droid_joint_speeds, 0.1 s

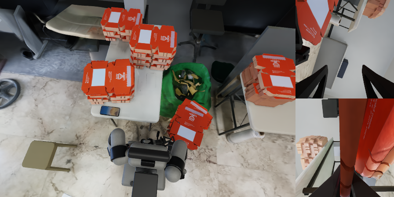R joints 36 23 -13 -65 112 -9 -68, 229 -240 -225, 99 -15 -3, -3 1 -100, 10. L joints 12 24 -61 -82 95 18 -25, 169 -194 -92, 25 -96 -9, 35 1 94, 56. Camera -35 14 1244, 41 2 -91, 10 -99 2

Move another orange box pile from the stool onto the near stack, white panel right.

[0.02, 0.18, 0.01, 0.10, -0.02, 0.27, -0.23, 1.00, 0.03, -0.36, 0.14, 0.13, -0.29, 0.12, 0.21, 0.38]
